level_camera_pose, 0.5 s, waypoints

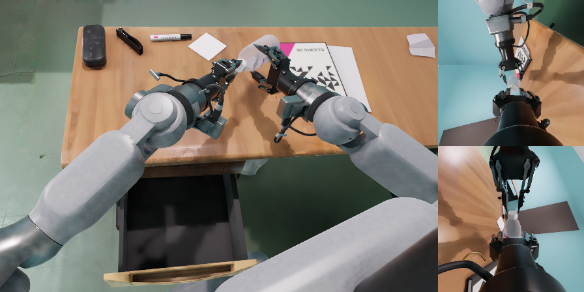R 157 612 630, -49 29 82, 3 -94 35, 63. L 110 588 571, 54 31 78, -20 95 -24, 29. Camera 753, 10 86 51, 99 -11 0
R539653408451529582503406535063 L528647393554531578480595476029

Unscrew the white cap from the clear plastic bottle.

R539653408451529582503406535022 L528647393554531578529580448000
